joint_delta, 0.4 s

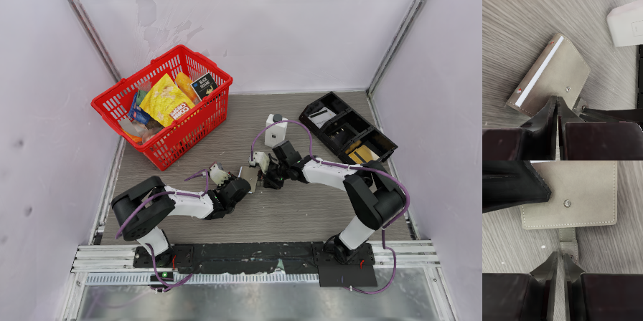R joints 35 94 48 -11 -25 -29, 258 -57 32, 16 63 -76, 95 -30 -4, 7. L joints -58 94 34 16 -38 -85, 260 25 39, 82 -16 -55, 33 -66 68, 0. Camera -171 10 952, 50 2 -86, -1 -100 -3

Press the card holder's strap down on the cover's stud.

R397439372658343436493 L498501501497505499500
